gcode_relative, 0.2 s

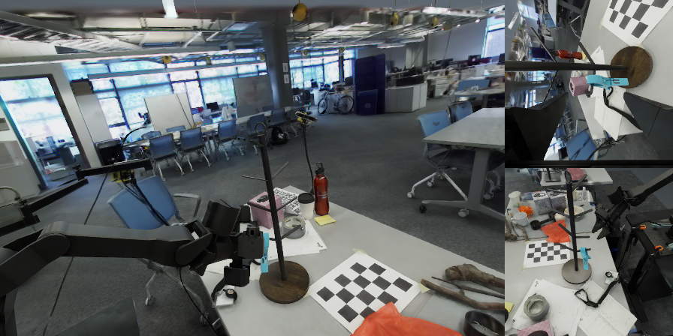R 516 69 246, 74 42 -52, -40 -35 -85, 86. Camera 290 -405 631, 47 82 -32, 83 -53 -16

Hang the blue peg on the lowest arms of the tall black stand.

G91 G1 X-4.3 Y-3.4 Z4.6 A0.1 B0.0 C-0.3 S86.0
